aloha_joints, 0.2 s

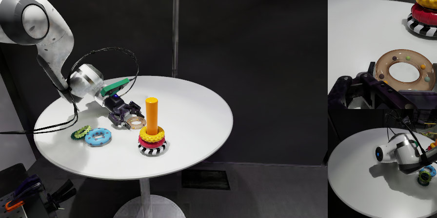R joints 27 54 6 -88 -64 95 -32, 604 118 13, 18 -89 -41, -98 -20 -1, 84. Camera 186 -479 482, 61 63 -49, 72 -70 -1
[0.472, 0.951, 0.111, -1.533, -1.111, 1.654, -0.563, 0.95]

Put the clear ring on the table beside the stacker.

[0.469, 0.944, 0.114, -1.540, -1.105, 1.650, -0.570, 0.68]
